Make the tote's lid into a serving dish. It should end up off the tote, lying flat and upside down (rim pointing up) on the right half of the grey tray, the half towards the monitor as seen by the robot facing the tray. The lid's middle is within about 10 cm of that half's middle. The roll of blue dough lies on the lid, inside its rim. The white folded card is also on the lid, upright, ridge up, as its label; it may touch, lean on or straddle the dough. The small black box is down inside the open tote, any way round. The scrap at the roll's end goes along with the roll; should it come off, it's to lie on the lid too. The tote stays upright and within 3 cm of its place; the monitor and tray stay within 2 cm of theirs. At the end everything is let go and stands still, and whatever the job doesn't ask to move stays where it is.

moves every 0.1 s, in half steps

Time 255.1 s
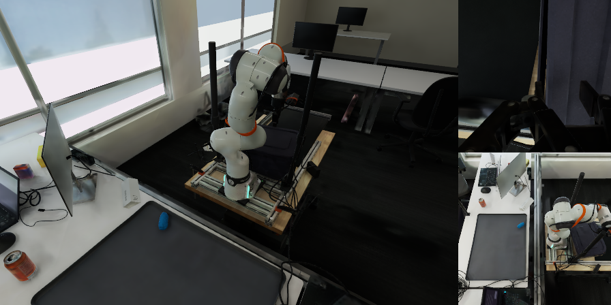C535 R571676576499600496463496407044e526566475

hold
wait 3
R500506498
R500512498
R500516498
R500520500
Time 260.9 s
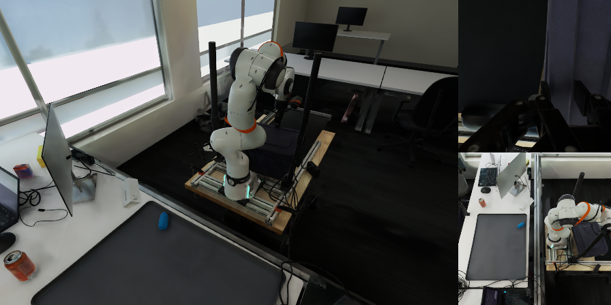C535 R575681579497600497460496409037e526565484

R506516490490500500512
R506512492492500500500
R504510490492500500500
R504510490492500500500
R504510490492500500500
R504510490492500500500
R504510490492500500500
R504510490492500500500
R504510490492500500500
R504510490492500500500
R504510490492500500500
R504510490492500500500
R504510490492500500500
R504510490492500500500
R504510490492500500500
R504510490492500500500
R504510490492500500500
R504510490492500500500
R504510490492500500500
R504510490492500500500
R504510490492500500500
R504510490492500500500
R498502492496500498500
R492494494498498496500
R492494494498498496460
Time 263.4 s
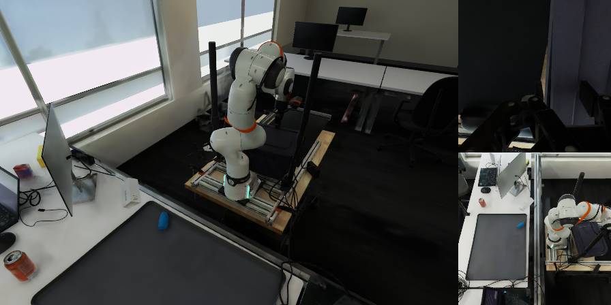C535 R576681579497600497460496409044e526565485

R492494494498498496460
R494494492498500496460
R494496492498500496469
R494498492498500496473
R496498494498502498473
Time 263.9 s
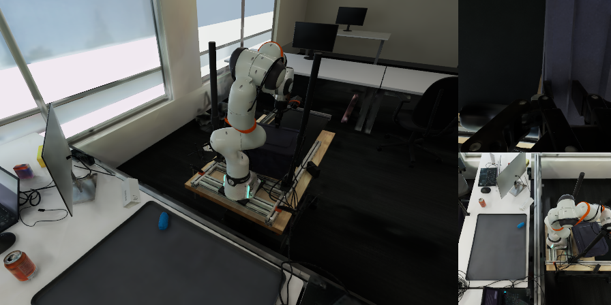C535 R575681579498600497461496408027e526565483

R496498494498502498473
R498498496
hold
hold
hold
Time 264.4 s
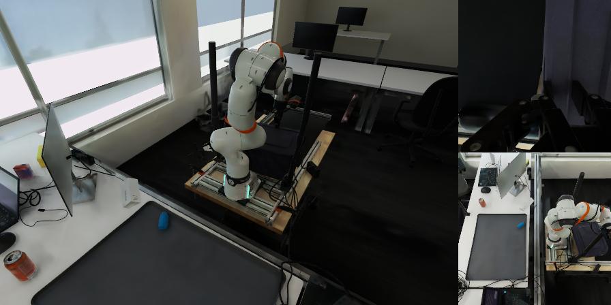C535 R575681578499600497461497408027e526565482

R500488498502502500490
R500476498504502498490
R500466498506502498490
R502456500508500496490
R504450498510498496490
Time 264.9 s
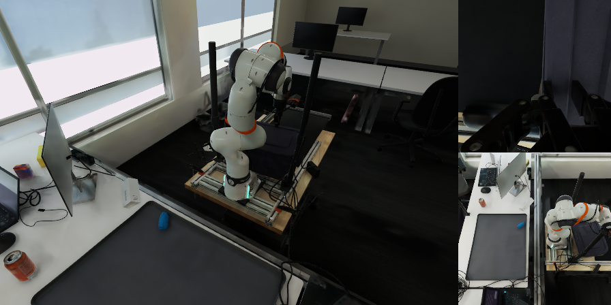C535 R574678579501600499460499409027e526566480

R504446498510498498490
R502458496508498498490
R502470494
R500480492
R502486494
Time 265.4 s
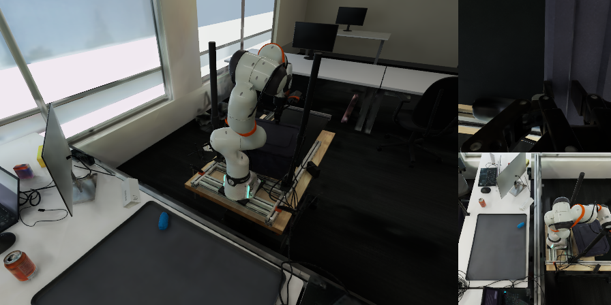C535 R574674579502600504460504409026e526566474

R502488494
R504490494
R504490496
R504492498
R506494500
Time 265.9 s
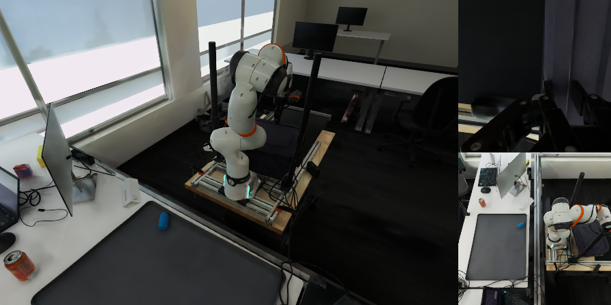C535 R574673578502600503460504409026e526567473

R506496502
R506498502
R504500502
hold
hold
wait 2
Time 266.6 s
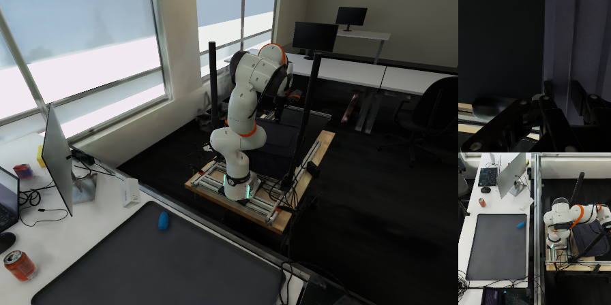C535 R575672578502600503460504409026e526567473

hold
hold
hold
hold
hold
hold
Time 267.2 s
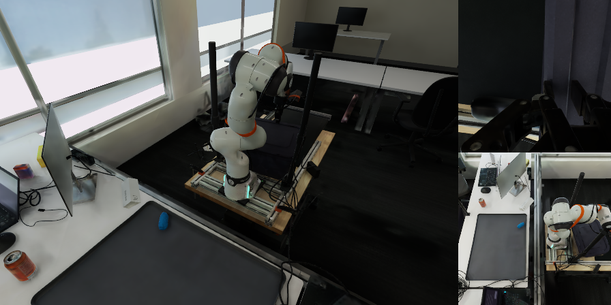C535 R575672578502600503460503408026e526567473

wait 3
R502500504500502502490
R506502506498504502490
R508502508498506502490
R508504510498508504490
R506502508498506504490
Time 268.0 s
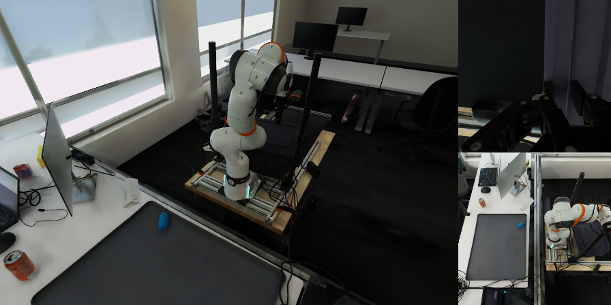C535 R576673579502600501459502409026e526566475

R504502506500506504490
R502500506
R500498504
R498496504
R498496504
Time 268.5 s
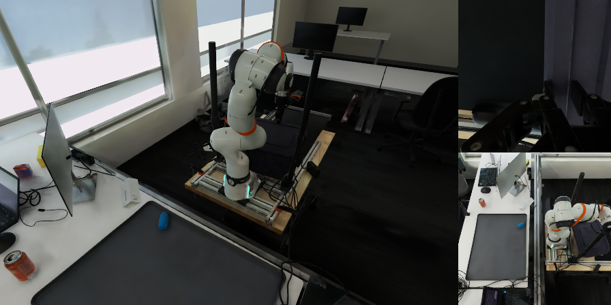C535 R577673579502600500458501409026e525566477

R498498504
R496498504
R492500504
R492500504
R492502504
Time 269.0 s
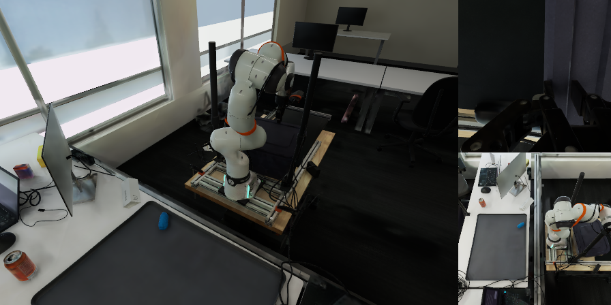C535 R577673579501600501457502410026e526566477

R496500502
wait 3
R502508502498500500490
R504518506496500502490
R506526508494502502490
R510532510492502504490
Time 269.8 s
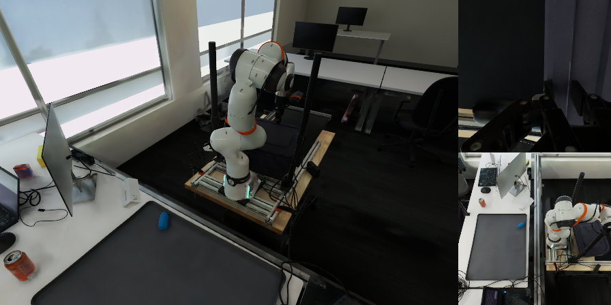C535 R576674580499600500457500410026e526566479

R512534509492502502490
R512534509492502502490
R510526506494502500490
R510524504
R510522504496500500490
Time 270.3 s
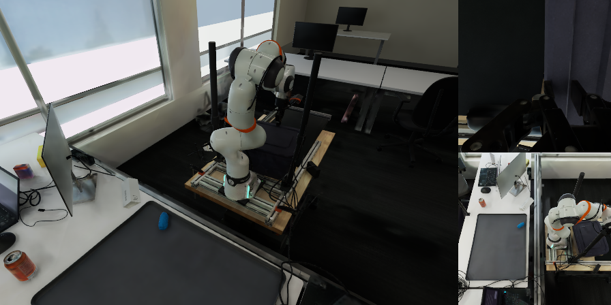C535 R576679580497600496457495410025e525565486

R510520504
R510524504496500500490
R508526502
R506526502
R506522504
